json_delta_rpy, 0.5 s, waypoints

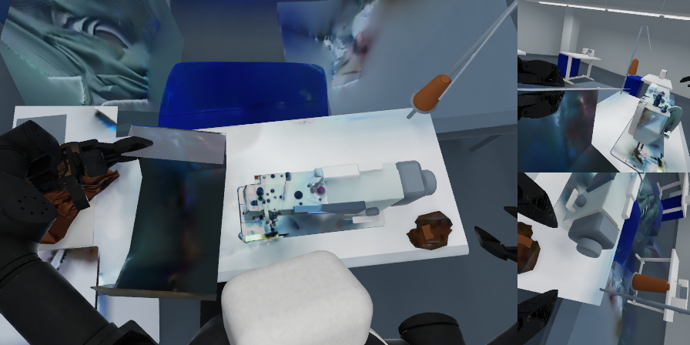R 278 -559 246, 72 38 -58, 48 -88 3, 92. L 489 316 272, 36 -89 -28, -35 15 -92, 4. Camera 148 33 1091, 30 -1 -95, -3 -100 0

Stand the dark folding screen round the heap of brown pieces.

{"left": {"position": {"x": -40.7, "y": -34.8, "z": 127.1}, "rotation": {"roll": 18.8, "pitch": -10.7, "yaw": -26.5}, "grip": 0.00}}
